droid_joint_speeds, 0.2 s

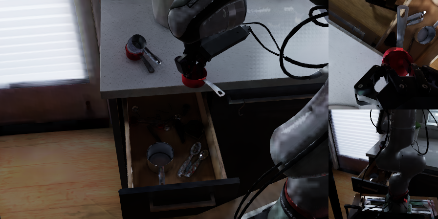R joints -6 -2 12 -144 2 144 -13, 463 51 66, 0 1 -100, -30 96 1, 42. Camera -284 467 829, 63 -27 -73, -40 -92 0

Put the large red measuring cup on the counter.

[-0.13, 0.17, -0.11, 0.22, -0.05, -0.05, -0.88, 0.41]
